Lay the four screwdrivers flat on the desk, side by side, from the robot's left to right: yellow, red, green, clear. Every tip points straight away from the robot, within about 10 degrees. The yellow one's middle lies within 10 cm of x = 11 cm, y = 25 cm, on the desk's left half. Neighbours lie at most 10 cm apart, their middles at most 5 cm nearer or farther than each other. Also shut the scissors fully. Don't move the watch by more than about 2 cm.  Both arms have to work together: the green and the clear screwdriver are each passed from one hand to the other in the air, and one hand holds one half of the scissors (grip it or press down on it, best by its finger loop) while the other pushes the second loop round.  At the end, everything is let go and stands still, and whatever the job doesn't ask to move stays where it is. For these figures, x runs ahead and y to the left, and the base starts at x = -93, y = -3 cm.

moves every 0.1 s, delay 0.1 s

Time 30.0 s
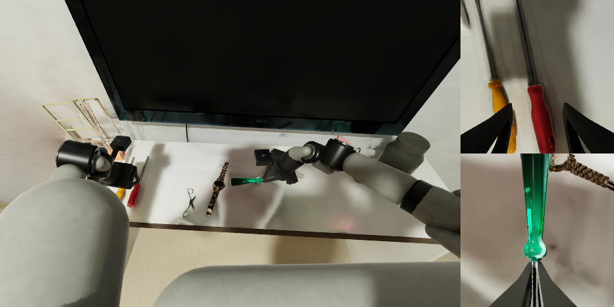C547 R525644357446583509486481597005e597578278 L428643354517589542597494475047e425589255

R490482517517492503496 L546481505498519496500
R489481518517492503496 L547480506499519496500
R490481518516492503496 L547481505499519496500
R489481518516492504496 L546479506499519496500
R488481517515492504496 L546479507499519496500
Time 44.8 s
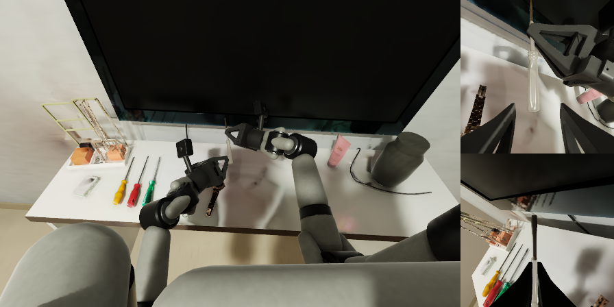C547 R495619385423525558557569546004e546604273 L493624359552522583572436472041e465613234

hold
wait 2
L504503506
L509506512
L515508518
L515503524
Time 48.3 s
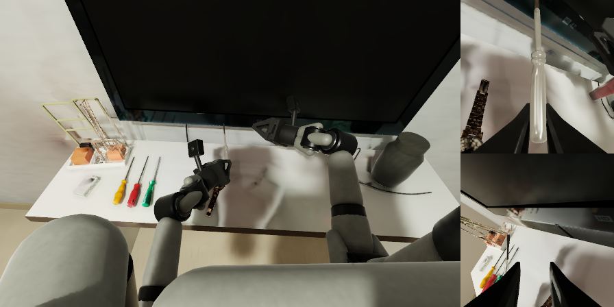C547 R520612384423523560557568547027e557605272 L494634361547535581579443479014e464613240

R516507483 L459511491490498517490
R507505490 L458508497490498517490
R503500496 L457504500491498517490
L458504500491498517490
L457506499491498517490
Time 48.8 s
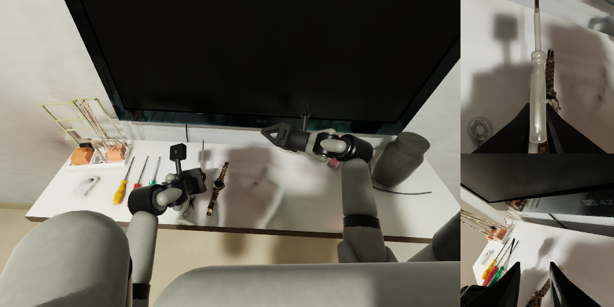C547 R524615380423524559557568546027e560607268 L474641357531563571593464491014e456611241

L457506499491498518490
L455507499490497518490e493495515
L455508499490497518490e494495516
L458506500491497516490
L470516500493499512490
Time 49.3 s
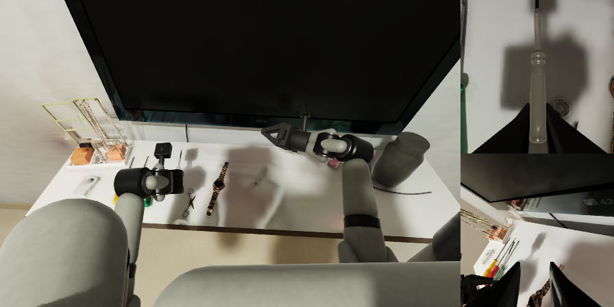C547 R524615380423524559557568546027e560607268 L454646355508581558600492498014e451608247

L477528500496499509490
L489528501498499504490
L497522499e508503498
L499508502501500500520e509503498
L502501502502501499520
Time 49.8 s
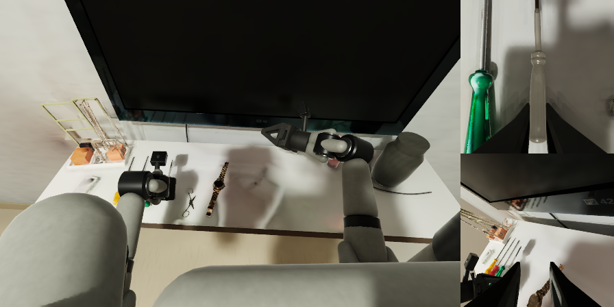C547 R525615380423524559557568546027e560607268 L447657355499584555600501500015e449607249

L500499502501500500517
L499498501
L499498501
L499498501
hold
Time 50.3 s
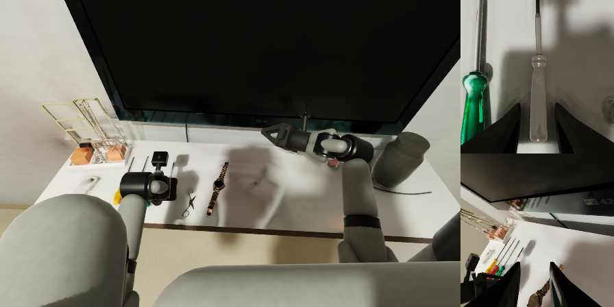C547 R524615379423524559557568546027e560607268 L447657355499583555600501500031e450608249

L500493500
L500487500
L501478501
L499472501
L500474501
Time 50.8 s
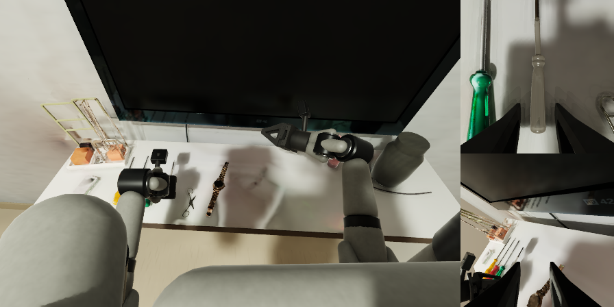C547 R525615379423524559557568546027e560607268 L448651354500584554600500499031e450608249

L498476502
L499486501
L499494501
L499498500
L499498500
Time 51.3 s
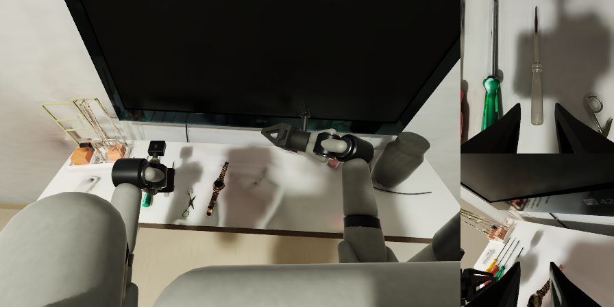C547 R525615379423524559557568546027e560607268 L448646354500584555600500499031e450607250

L499498500
L499498500
hold
hold
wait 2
R492503494501498498513 L500498501500504500500
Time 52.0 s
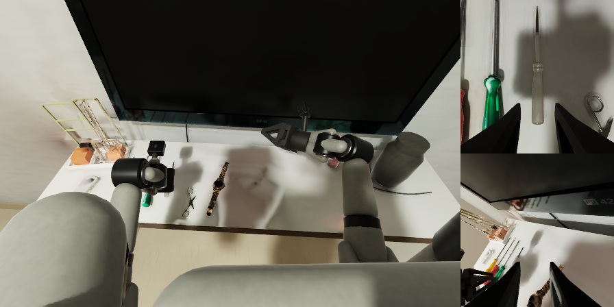C547 R525615379423524559557568546027e560607267 L448645354500584555600500500031e448606250

R485507489502497495513 L500498501500507500500
R470514480504494490507 L500498501500512500500
R464518475506494486500 L501498502501516499500
R460521471506493485500 L501498502500518500500
R460523470506493484500 L500498501500519500500
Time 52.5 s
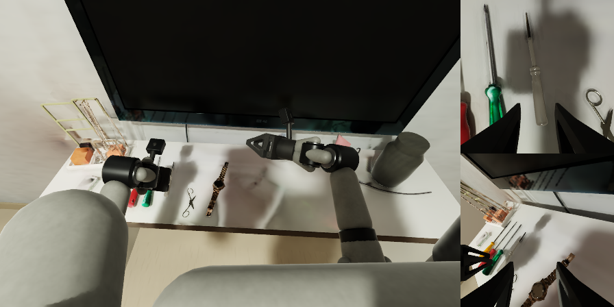C547 R510621368421532552560556557039e562609261 L447643355511583555598500480031e438600250

R460523470506493483500 L500499501499520500500
R460521470507493484500 L498500500499520501500
R460521471507492484500 L499499500499519501500
R459521471507492484500 L498499500499519501500
R459519472507492484500 L497500500500518501500
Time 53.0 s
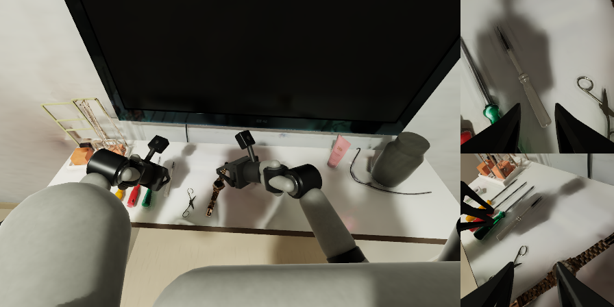C547 R488632351425548545562532571039e564609255 L448642356530583547586499448031e423588251

R460519473508493484500 L496499499500516501500
R460517475509493484500 L497501498499512501500
R459517474508492484500 L499501498499509501500
R463517478507493487500 L499501499499505500500
R468515484507494489500 L499502498
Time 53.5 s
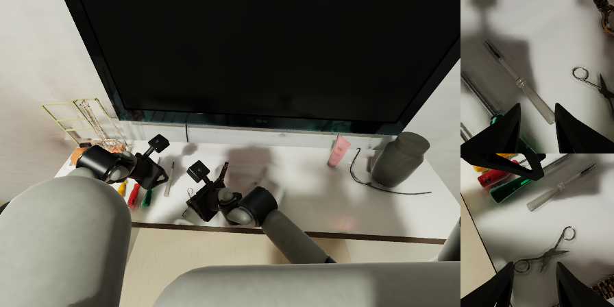C547 R467644334433562540556508583039e562608257 L447641357537583542575500434031e418581253

R483517494505497493500 L500503498
R493515500503499498500 L501503498
R500506506503501500500 L500503497
R501501505 L500501498
R499497504
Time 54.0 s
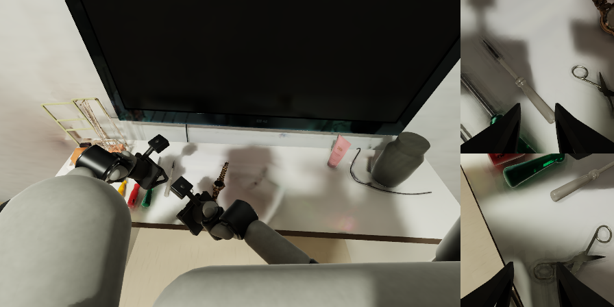C547 R464651332435565539553502584039e558608258 L447642356537583541574500433031e418580253

R499497504
R499496504
R499497504
R499497503
hold
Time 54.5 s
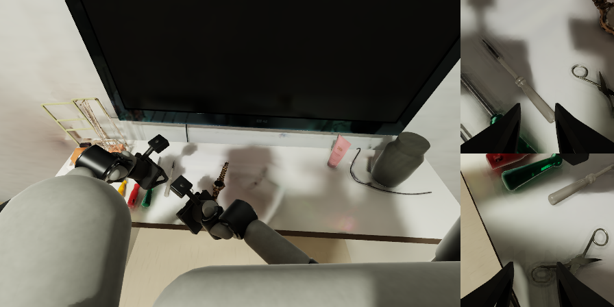C547 R463650332435565541554501584039e558608258 L447642356538583541574500433031e418580253

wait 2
R501503502500502500500
R502508504500504499500
R502512503
R501513501
R501508501
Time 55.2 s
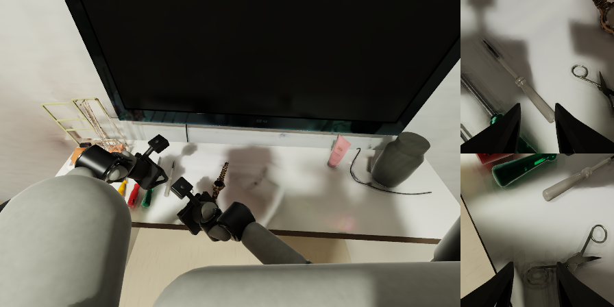C547 R464654334437565543557500582039e557608258 L447642356538583541574500433031e418580253

R501504500
R500502500
R500503500
R500504500
R500502500
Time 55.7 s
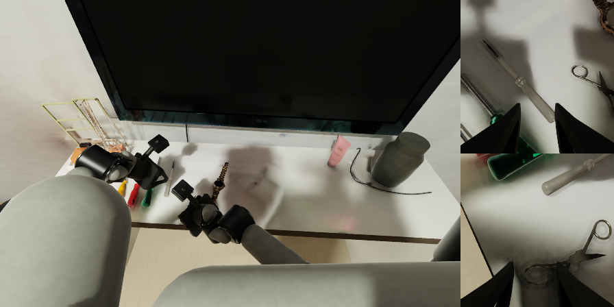C547 R464656334438565543557500582039e556608258 L447642356538583541574500433031e418580253

R501502500
R501503500
R501504500
R501505499
R502505499499500500461 L504499500499503500469
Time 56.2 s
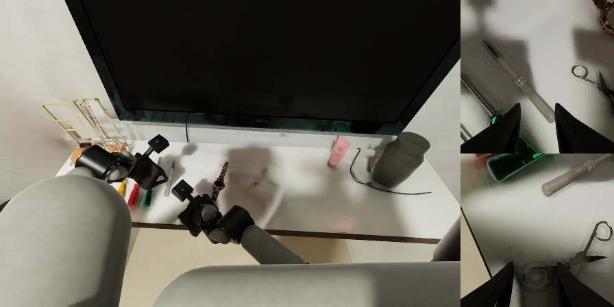C547 R463656334437564544557500582039e556608258 L447642356538583541574500433031e417579254

R502505498499500500461 L507499500499507500469
R503505499499500499476 L512497500498512500482
R503504499499500499478 L513496501497516501500
R503504499499500499478 L516494501497518501500
R503504499499500499478 L517493502498518500500
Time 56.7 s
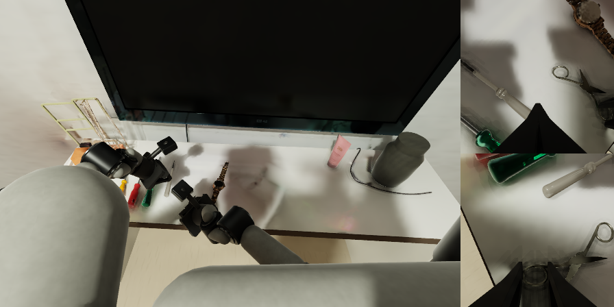C547 R463656334437564544557500582023e556608258 L454642355545585527557495418000e417576259

R502495499 L518493502497519500500
R502486500 L519495502497519500500
R503481499500494500490 L521494503497519500500
R502480498500488501490 L521493503497518499500
R504484497500484500490 L520493502497517499500
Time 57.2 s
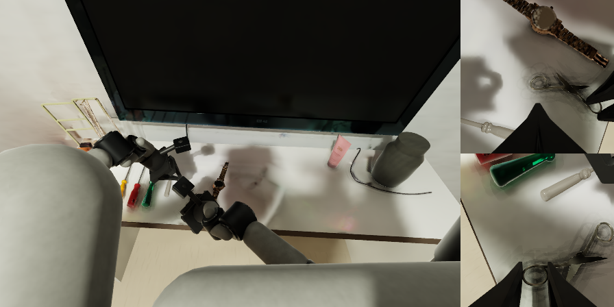C547 R465652334434564539552500586023e559607260 L463641354551586504525489404000e420572267

R504484497500482500490 L519494502498517500500
R503485496500482501490 L515496502498513500500
R503484497500484501490 L512496502499508499500
R501487497500488501490 L506497502499504499500
R499489496500491501490 L503499500
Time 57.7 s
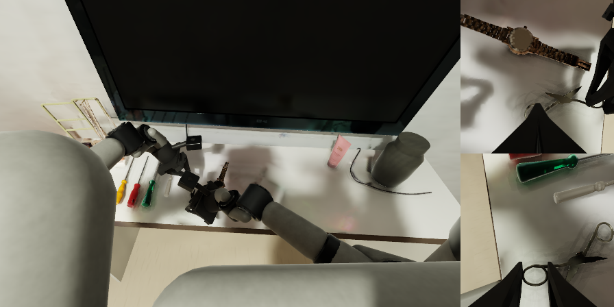C547 R469648335428566522529500596023e568602268 L469640354551586491506486401000e423572273

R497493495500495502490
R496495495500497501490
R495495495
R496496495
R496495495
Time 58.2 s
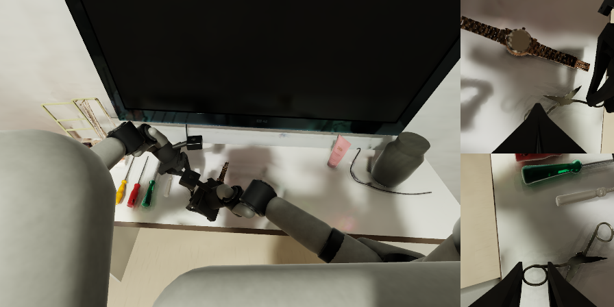C547 R469647334427565519525500597023e570601270 L469640354551586490506485401000e424572273

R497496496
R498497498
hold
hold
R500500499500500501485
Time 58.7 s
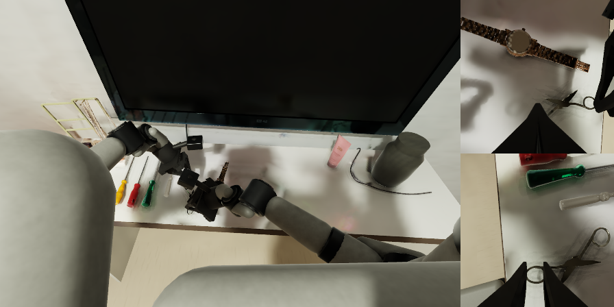C547 R468646334426565518524500597000e570600270 L469640354551585490506485401000e424572273

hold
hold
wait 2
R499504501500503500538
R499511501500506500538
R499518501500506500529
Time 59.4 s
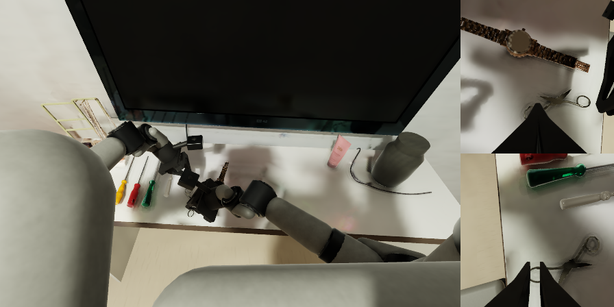C547 R468648333426564520527501596029e570601269 L469640354551585490506485401000e424572273

R499520502500506500508
R502517505501504499500
R501513504
R501508505
R501505504
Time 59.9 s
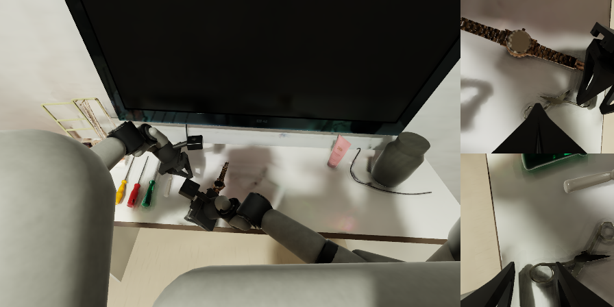C547 R468656332427565522530502595037e567603267 L469640354551585490506485401000e424572273

R501503504
R501503504
R502503504
R502504503
R502505503
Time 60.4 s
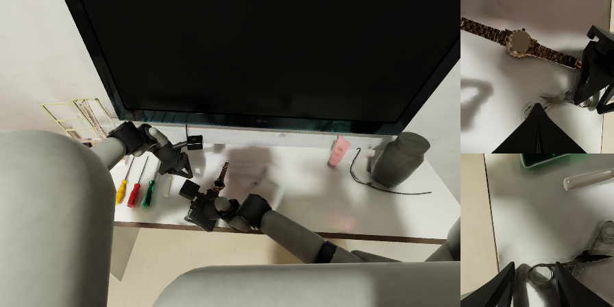C547 R467656333427564522530501595037e567603267 L469640354551585490506485401000e424572273

R502506502
R503507502
R503508501
R504508501499502499463
R504508501499502498463
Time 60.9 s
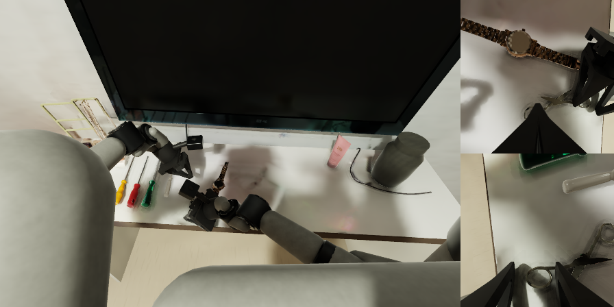C547 R467656334426563524531501595023e566603267 L469640354551585490506485401000e424572273

R502506498499501499478
R502505499500500499478
R502506498500500499478
R502502499
R502498499
R502498499
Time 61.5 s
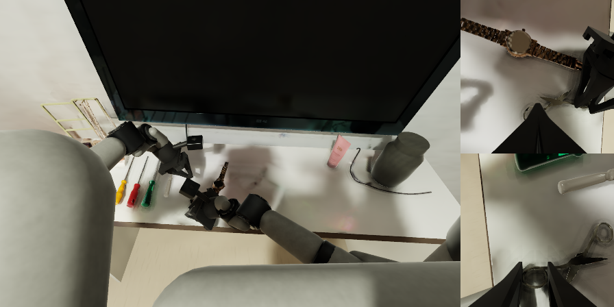C547 R467656334426563524531501595023e566603267 L469640354551585490506485401000e424572273

R501499499
hold
hold
R500500499500500499514
R500500499500500499509
R500499500500500500508
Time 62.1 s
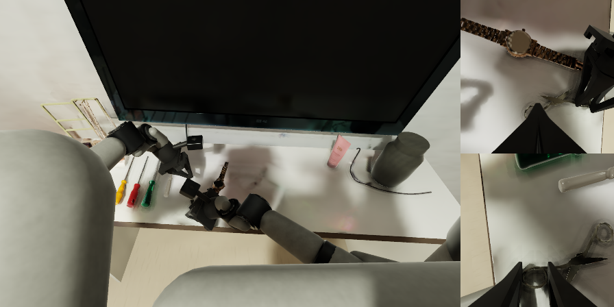C547 R467656334426564523531501595031e566603267 L469640354551585490506485401000e424572273

hold
R501499501
hold
R502498500
R504499499
R504501499
R502504499
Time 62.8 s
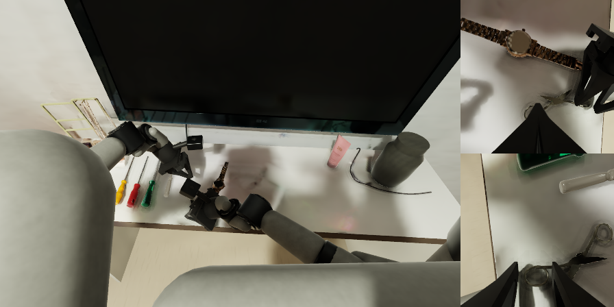C547 R468656333426563524531500595031e567603266 L469640354551585490506485401000e424572273

R501504500
R501504501
R501504501
R502506500
R502506500499501499469
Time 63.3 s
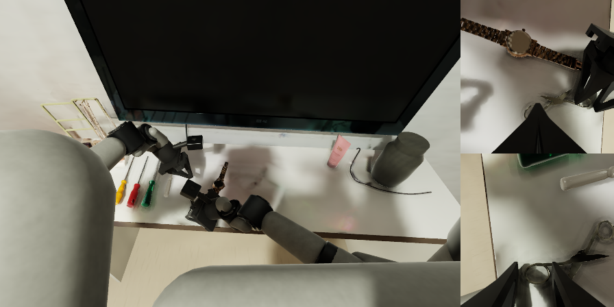C547 R468656333426563524531500595031e567604266 L469640354551585490506485401000e424572273

R503506500499501499469
R502503499499501499478
R503502499499501499478
R502502499500501499478
R502496499
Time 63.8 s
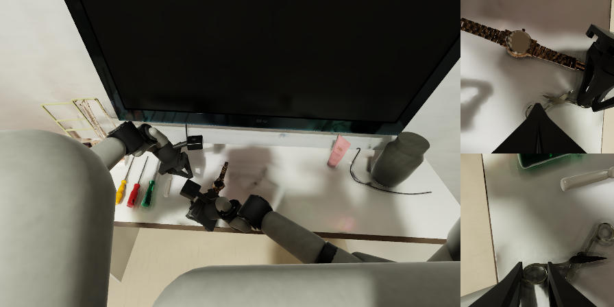C547 R467656333426563524531501595023e567603266 L469640354551585490506485401000e424572273

R502489500
R502479500500497500490
R501473500500494501490
R502476501500494500490
R502481501500495500490
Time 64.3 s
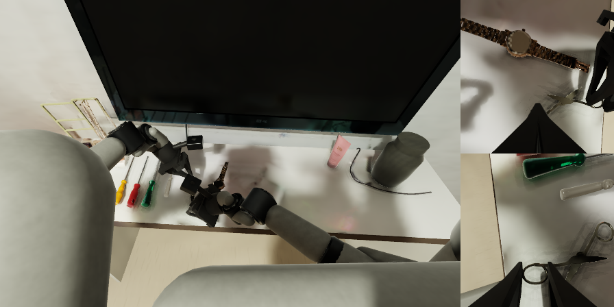C547 R469648334426564521527500596023e570602268 L469640354551585490506485401000e424572273

R500491498499496500490
R500497498
R500499498
R499500497
R499499498
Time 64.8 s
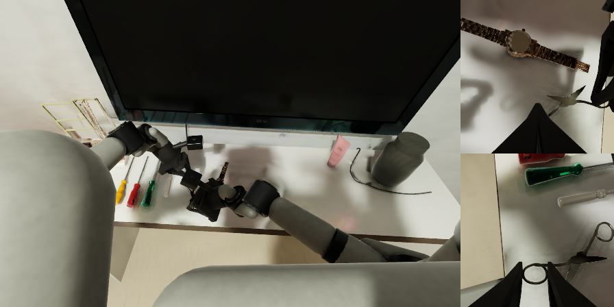C547 R469646334426564519525500597023e572600270 L469640354551585490506485401000e424572273

R499499498
hold
hold
hold
L503507500500502500500
L506515499501505500500
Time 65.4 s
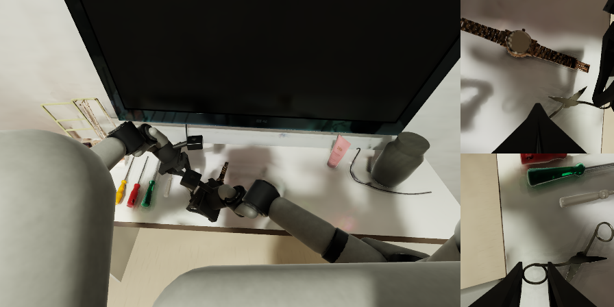C547 R469646333425564518524501597023e572600270 L469641355551586490505486401000e424573274

L506522498500504500500
L504523499
L497516498
L492507498
L488500499
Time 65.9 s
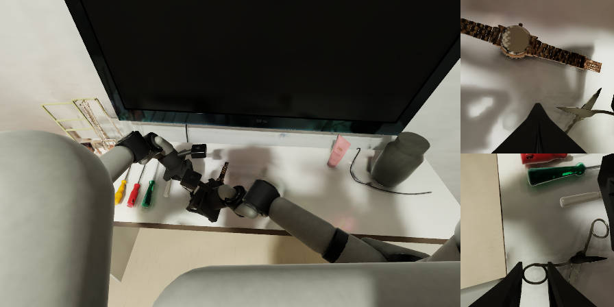C547 R469646333425564518524501597023e572600270 L471648354551585488500486401000e427575275

L484500498
L484499497
L486500493
L487500491
L488499491e491491494
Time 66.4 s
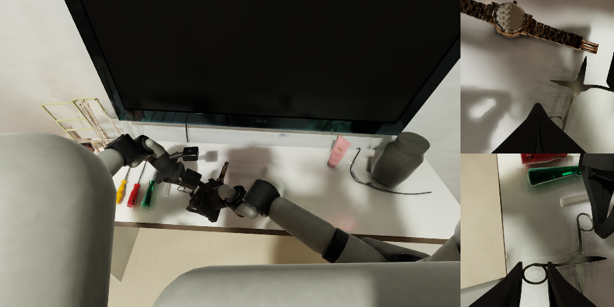C547 R469646333425564518524501597023e572600270 L464649351550586488501485401000e424574272

L491498491e490491493
L490500489
L494499489501497495500
L495500488501493490500
L494502486500491488500
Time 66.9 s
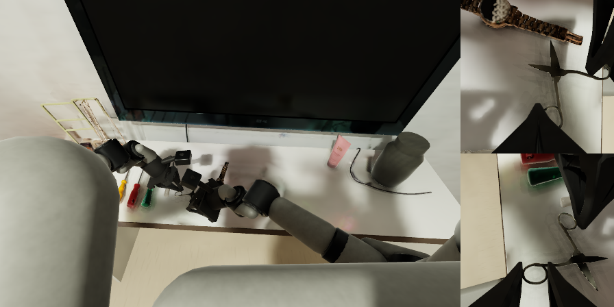C547 R469646333425564518524501597023e572600270 L461648346557582491504486401000e420572267

L495501486501491489500
L498500486501488487500
L500500486500484485500
L501502485500481484500
L504503485501480483500
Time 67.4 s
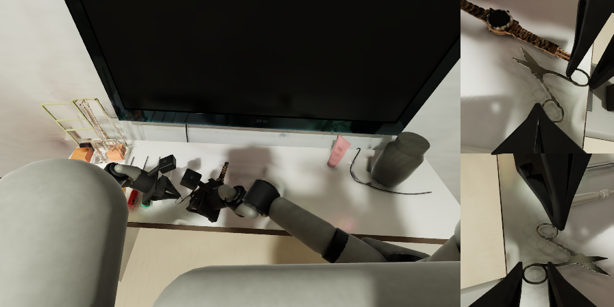C547 R469646333425564518524501597023e572600270 L462647341576564509525484404000e415573257

L504503486501487490500
L503503488500495497500
L504499493
L505496497
L505496499
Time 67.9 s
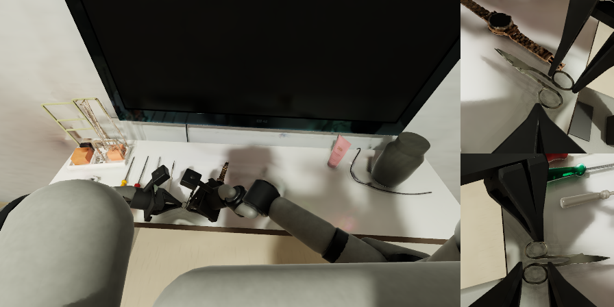C547 R469645333425564518524501597023e572600270 L463649336579558519535483408000e413573250

L504496500
L500496504
L496496508
L497497506
L499496504
L499497503
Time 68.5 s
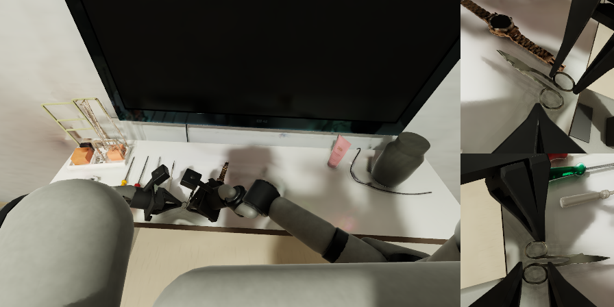C547 R469646333425564518524501597023e572600270 L463649336580557519534482408000e413574250

L498499502
L498499501
L499498501
L498499501
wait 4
L499498501500502501500
L498496502499504503500
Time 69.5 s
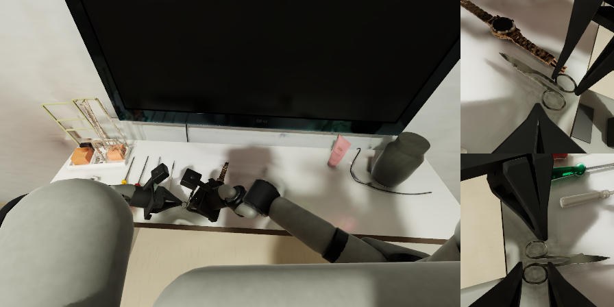C547 R469646333425564518524501597023e572600270 L463648337580557518533482407000e413572251

R500509500 L491486504502504506540
R500520500 L484479503504504508540
R501525500 L477471495506502508536
R499520500 L472464491508500507516
R499509503 L474469478506500506505
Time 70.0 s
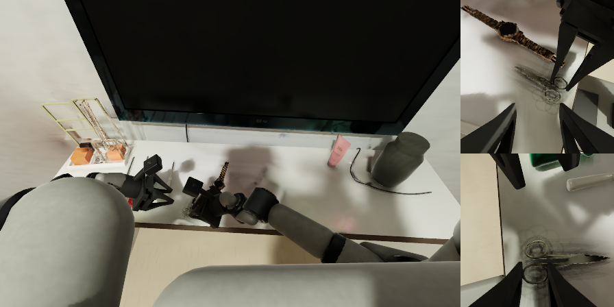C547 R470655332426565517523502597023e571601269 L455635338575563520530494405043e409559251

R499503503 L478478468503500506500
R500500503501501500514 L484486470501500505500
R500499502501501500511 L487489477500499504500
R500499502501501500510 L493493489
R500499503 L498497497
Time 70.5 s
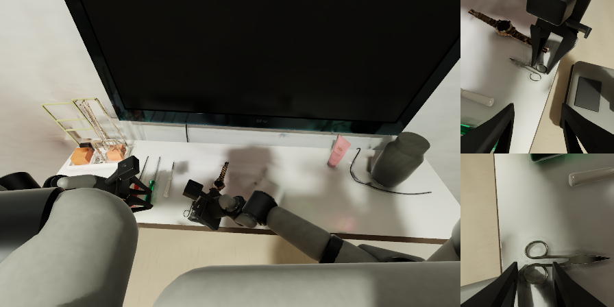C547 R470656332426565517523501597032e570601269 L447628325570568521530499404043e406535251

R501492503
R501484502
R506473498500500500512
R511469493499500500512
R518468488500500500507
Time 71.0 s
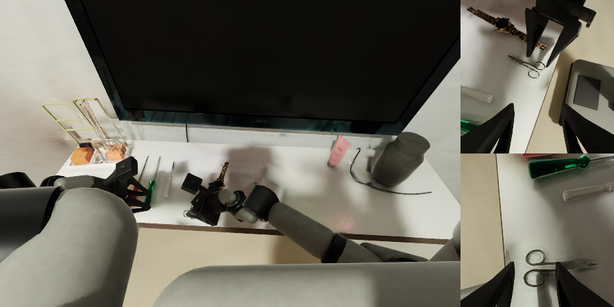C547 R471646332425563518524501597043e573601268 L447628326570568522530500405043e406533251

R520469484
R519478485
R515484488
R509492493
R504498497
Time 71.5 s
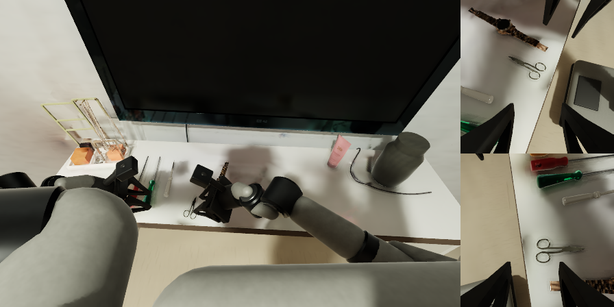C547 R477634327424563518524500597044e582598266 L447627326570568522530500405043e406533251

R502501499
R502501499
hold
hold
hold
hold
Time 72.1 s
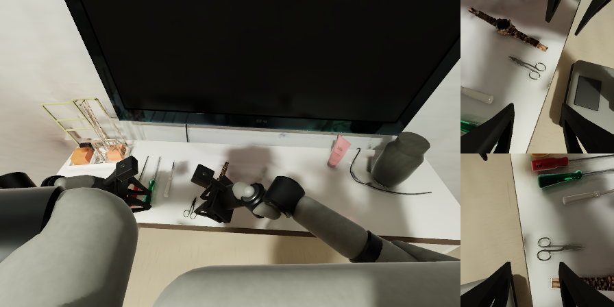C547 R478634327425563518524501597044e582598266 L447627326570568522530500405043e406533251

hold
hold
hold
hold
hold
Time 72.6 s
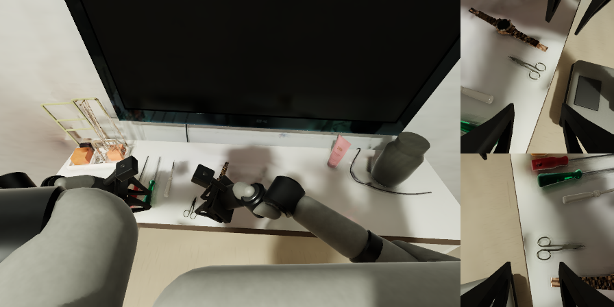C547 R478634327425563518524501597044e583598266 L447627326570568522530500405043e406533251

hold
hold
hold
hold
hold
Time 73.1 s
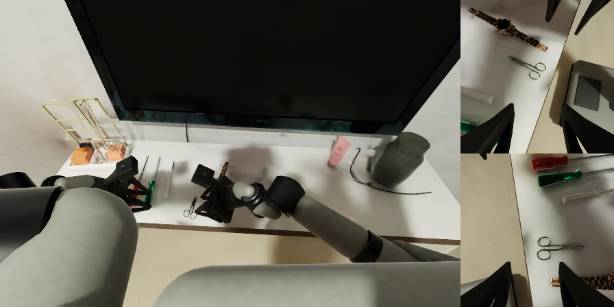C547 R478634327425563518524501597044e583598266 L447627326570568522530500405043e406533251

hold
hold
hold
hold
hold
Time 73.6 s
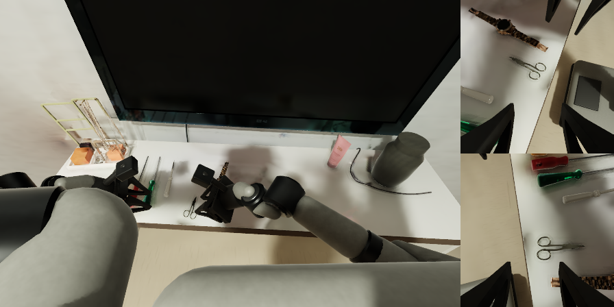C547 R478634327425563518524501597044e583598266 L447627326570568522530500405043e406533251

done
